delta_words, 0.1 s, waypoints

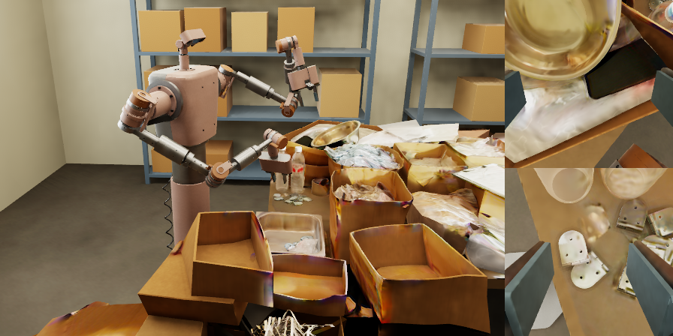R 127 771 1952, 20 87 45, 92 -1 -39, 45. L 275 448 2166, 27 96 -8, -87 21 -44, 78. Camera 868, 0 34 94, 100 0 0

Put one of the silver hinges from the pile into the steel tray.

R left 4 down 15 away 16 tipnear 2 ccw 4 tipleft 1 close 1 L right 0
